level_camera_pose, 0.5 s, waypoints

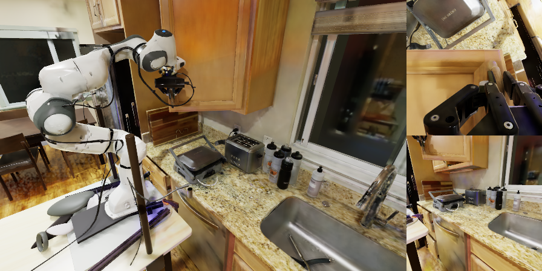R -170 256 1012, -5 87 49, -100 -1 -8, 15. Camera 1089, 0 44 90, 100 0 0
R457564503495587549400499492015

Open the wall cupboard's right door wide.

R461563490488587548403500476000
